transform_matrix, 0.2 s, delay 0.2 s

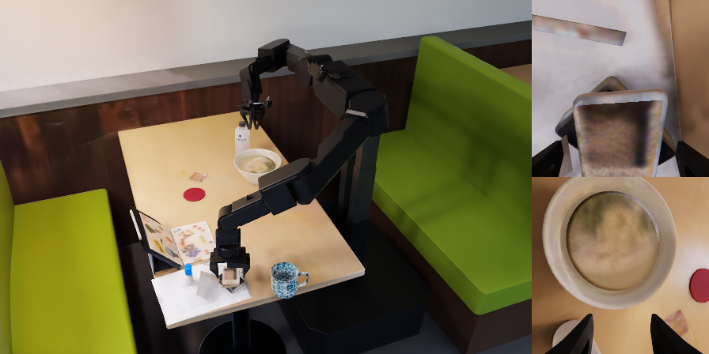R 240 -281 209, 15 51 -85, 87 34 36, 39. L 534 340 40, -1 0 -100, -95 31 0, 79. Camera 834 1478 1225, -29 -77 -56, -94 35 0
right matrix: -0.469 0.870 0.153 0.240 0.793 0.338 0.508 -0.281 0.390 0.360 -0.848 0.209; gripper: 0.039
left matrix: -0.308 -0.951 -0.006 0.534 -0.951 0.308 -0.002 0.340 0.004 0.005 -1.000 0.040; gripper: 0.079

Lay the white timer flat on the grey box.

right matrix: -0.469 0.870 0.154 0.240 0.793 0.338 0.507 -0.281 0.389 0.360 -0.848 0.209; gripper: 0.040
left matrix: -0.211 -0.978 0.003 0.536 -0.978 0.211 -0.009 0.339 0.008 -0.004 -1.000 0.093; gripper: 0.080
